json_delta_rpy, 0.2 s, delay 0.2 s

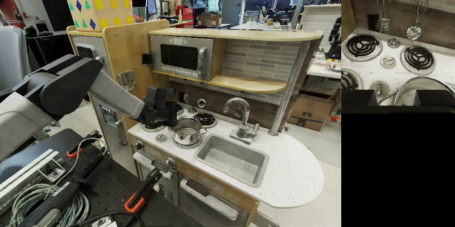R 651 52 141, 85 12 -51, 22 -97 14, 16. Camera 194 -328 580, 63 55 -54, 64 -77 -4

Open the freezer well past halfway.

{"arm": {"position": {"x": -14.0, "y": 5.2, "z": 20.9}, "rotation": {"roll": 0.2, "pitch": -0.3, "yaw": -0.4}, "grip": 0.24}}
